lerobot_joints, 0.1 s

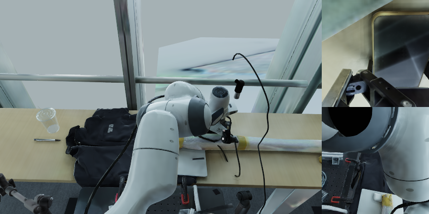R joints -3 66 -24 -78 39 155 -14, 709 -302 5, 24 -13 -96, 50 87 1, 77. Camera -135 -38 978, 71 4 -70, 5 -100 0
{"j1.pos": -3.0, "j2.pos": 66.3, "j3.pos": -23.6, "j4.pos": -77.8, "j5.pos": 39.3, "j6.pos": 155.3, "j7.pos": -13.9, "grip.pos": 87}

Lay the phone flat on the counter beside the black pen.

{"j1.pos": -2.3, "j2.pos": 64.5, "j3.pos": -25.8, "j4.pos": -76.7, "j5.pos": 38.2, "j6.pos": 151.7, "j7.pos": -12.6, "grip.pos": 41}
